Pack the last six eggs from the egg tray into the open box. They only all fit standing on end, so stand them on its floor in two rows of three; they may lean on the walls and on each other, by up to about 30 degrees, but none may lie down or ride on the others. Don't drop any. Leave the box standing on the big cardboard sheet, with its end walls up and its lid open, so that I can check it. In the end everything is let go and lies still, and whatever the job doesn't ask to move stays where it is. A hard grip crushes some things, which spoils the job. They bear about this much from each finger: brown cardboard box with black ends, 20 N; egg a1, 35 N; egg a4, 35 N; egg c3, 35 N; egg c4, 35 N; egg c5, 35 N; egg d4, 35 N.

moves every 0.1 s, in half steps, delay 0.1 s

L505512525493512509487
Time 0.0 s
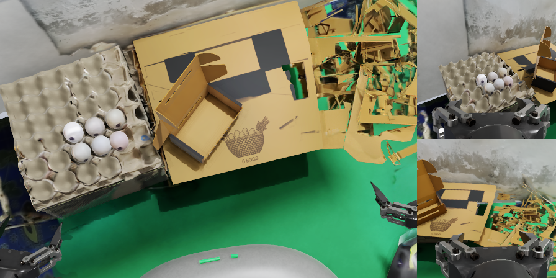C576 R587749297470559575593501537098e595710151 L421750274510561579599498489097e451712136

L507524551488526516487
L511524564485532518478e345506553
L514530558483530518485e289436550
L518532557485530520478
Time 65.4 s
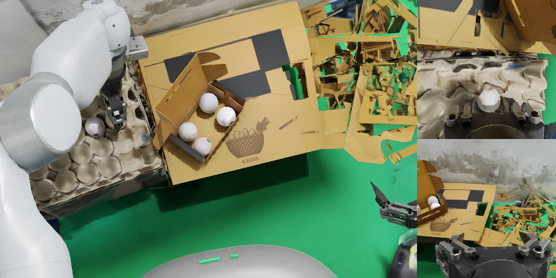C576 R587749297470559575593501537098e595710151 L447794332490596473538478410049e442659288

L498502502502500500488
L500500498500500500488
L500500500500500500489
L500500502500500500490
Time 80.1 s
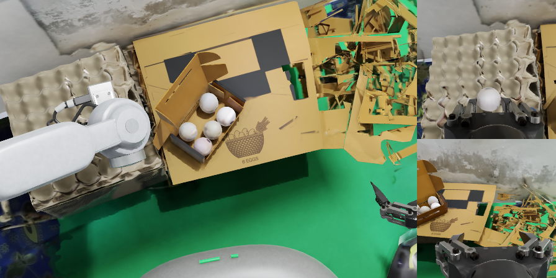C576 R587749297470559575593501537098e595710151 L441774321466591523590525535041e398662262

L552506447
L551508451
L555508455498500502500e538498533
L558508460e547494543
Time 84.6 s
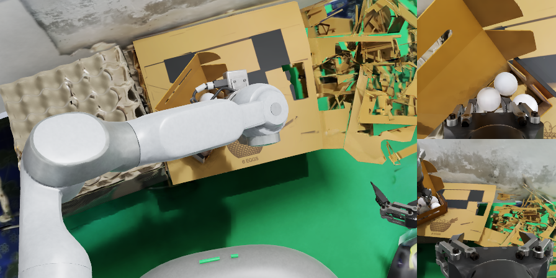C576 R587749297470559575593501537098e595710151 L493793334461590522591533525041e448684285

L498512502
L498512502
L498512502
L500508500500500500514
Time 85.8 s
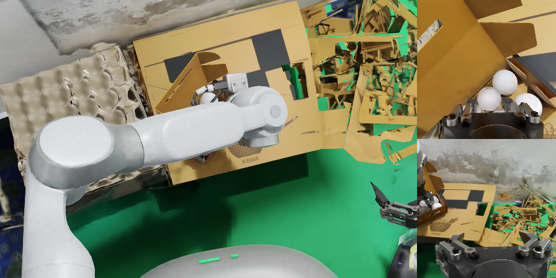C576 R587749297470559575593501537098e595710151 L493796335461590522591533525045e449685284

L500488500
L500476500
L500450502
L500430502
L515432510510496489494
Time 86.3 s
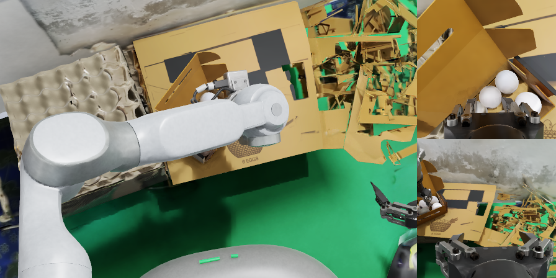C576 R587749297470559575593501537098e595710151 L493790334461590521591534525045e447682285

L528442516515490478494
L543462528515490476488
L555476542515492478488
L540488532510494485488
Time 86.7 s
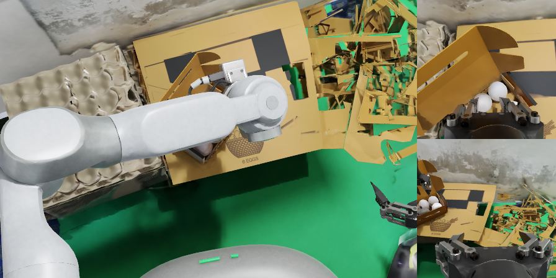C576 R587749297470559575593501537098e595710151 L499780339472592528592518534035e442678285

L538496533510492485488
L549500541515490482488
L538500531510494485488
L531510526508494487489e505526493
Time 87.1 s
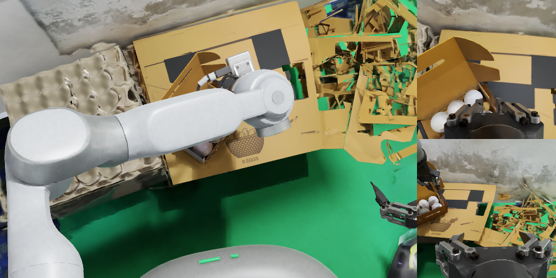C576 R587749297470559575593501537098e595710151 L510780346482592535592503539016e444681285

L528516532510492485491
L527518524508492485493
L516508516505494491495
L507512509
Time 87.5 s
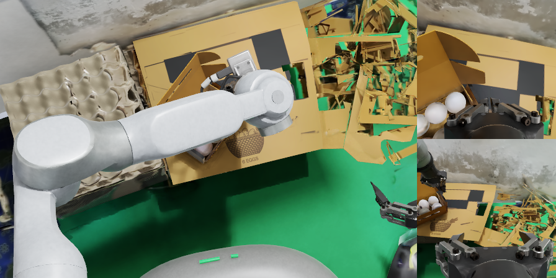C576 R587749297470559575593501537098e595710151 L514783351489591540590492544000e445685283

L505518505
L502520502
L499518504
L499512504e503518492
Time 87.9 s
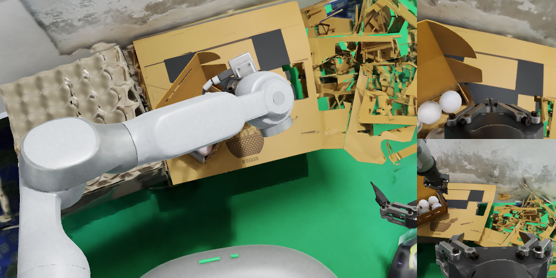C576 R587749297470559575593501537098e595710151 L515786352489591540589491544000e446687283

L500510500e501520492
L499510496
L496510499
L496510499
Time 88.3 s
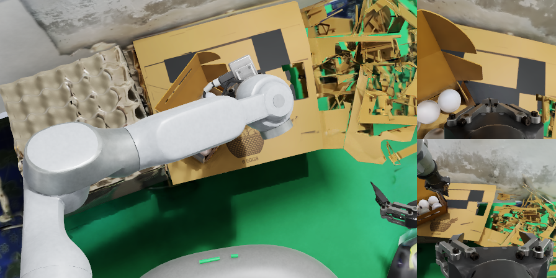C576 R587749297470559575593501537098e595710151 L515789351489591540589491544000e447690282

L496506499
L498502500
L498500502
hold
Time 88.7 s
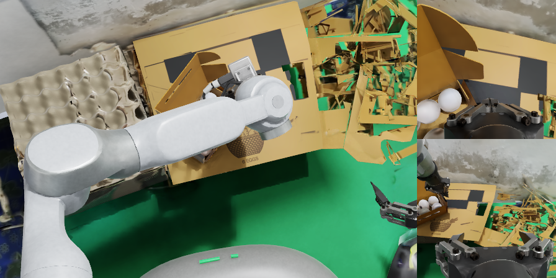C576 R587749297470559575593501537098e595710151 L515789351489591540589491544000e447691282

hold
L494500497
L489502490
L490502486
L494500487
L497500492
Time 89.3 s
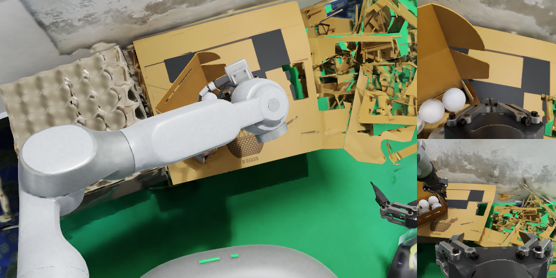C576 R587749297470559575593501537098e595710151 L514790350489591540589491544000e445691281

L493500491
L491500489
L493500491
L495500491
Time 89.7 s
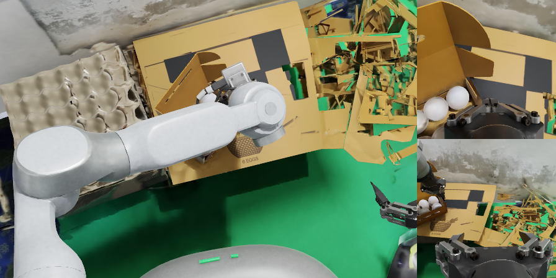C576 R587749297470559575593501537098e595710151 L512790348489591540589491544000e443691281

L497500494e495510493
L499500496e497510495
hold
hold
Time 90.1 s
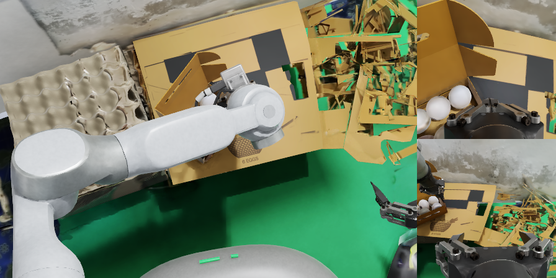C576 R587749297470559575593501537098e595710151 L512790348489591541589491544000e442692280

hold
L499500496
L497500495
L499500496
hold
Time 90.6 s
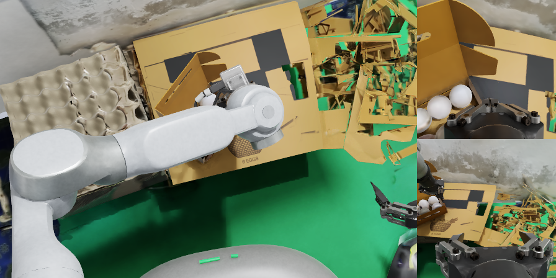C576 R587749297470559575593501537098e595710151 L512790347489591540589491544000e442692280

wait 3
L503490505
L507480509
L513458508
L518440504
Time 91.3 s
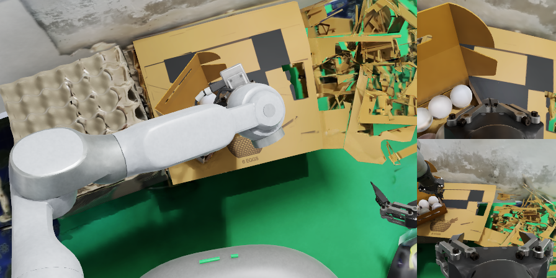C576 R587749297470559575593501537098e595710151 L512786347488591540589492545000e442691281

L518442484500496500513
L515454464498490502513
L513466449496488501523
L511472447498488500516
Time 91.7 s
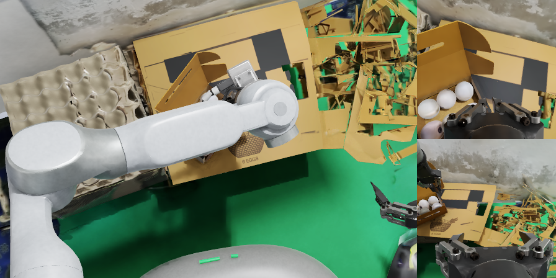C576 R587749297470559575593501537098e595710151 L514777341484592537586494551016e442687282

L508480445498488500523
L506484442496488499516
L505486448496490501522e508468513
L506488456498492502515e510462516
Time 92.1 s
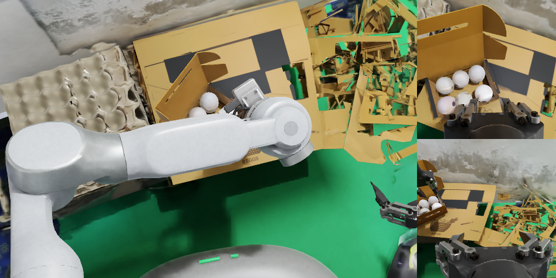C576 R587749297470559575593501537098e595710151 L514774328481593532580496560043e443686283

L502488470500494502509
L501496480
L502496486500496500500
L500494484e507476509
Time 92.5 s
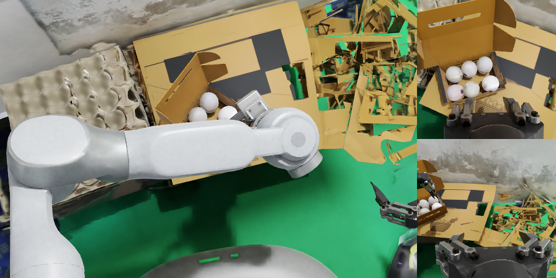C576 R587749297470559575593501537098e595710151 L514773324479593531578497563051e444682284

L502494482500498500500e507474509
L501492490500498502500
L502496488
L501496490500498500500
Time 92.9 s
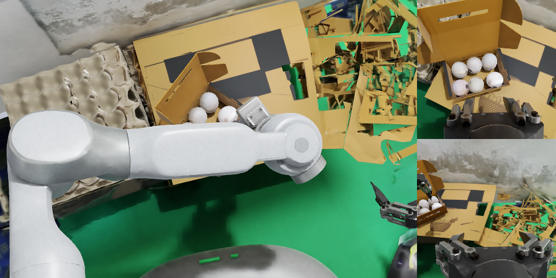C576 R587749297470559575593501537098e595710151 L514772320478593529576498565051e445679285

L499498490
L499496490500498500500
L499498494
hold
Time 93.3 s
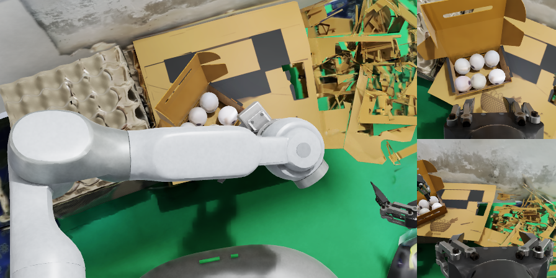C576 R587749297470559575593501537098e595710151 L515772318478593528575498566051e445679285

Le505488505
Le505488505
L501496504
hold
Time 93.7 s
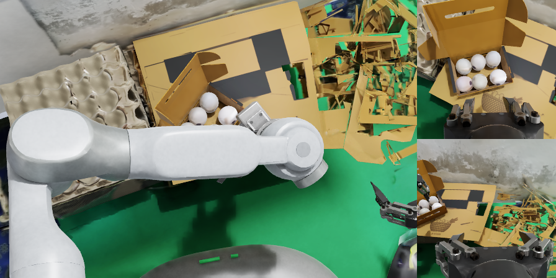C576 R587749297470559575593501537098e595710151 L514772318477593528575498566051e445678286

hold
hold
hold
hold
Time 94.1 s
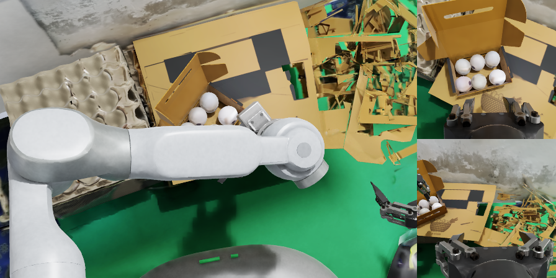C576 R587749297470559575593501537098e595710151 L514772318477593529575498566051e445678286

hold
hold
hold
hold
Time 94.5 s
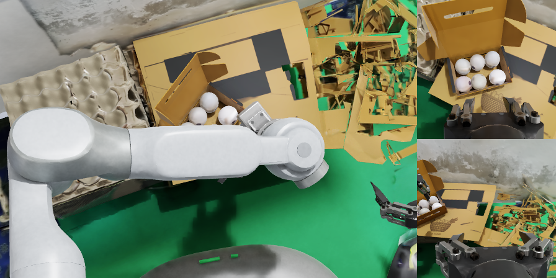C576 R587749297470559575593501537098e595710151 L514772318477593529575498566051e445678286

hold
hold
hold
hold
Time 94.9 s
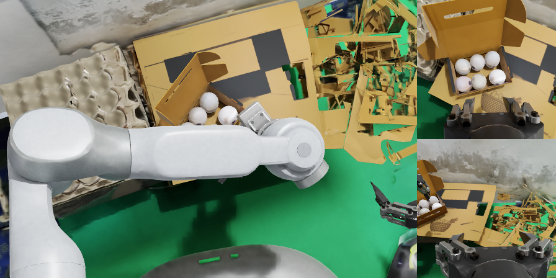C576 R587749297470559575593501537098e595710151 L514772318477593529575498566051e445678286

hold
hold
hold
hold
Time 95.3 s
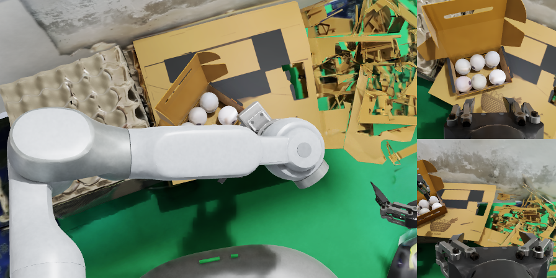C576 R587749297470559575593501537098e595710151 L514772318477593529575498566051e445678286

done
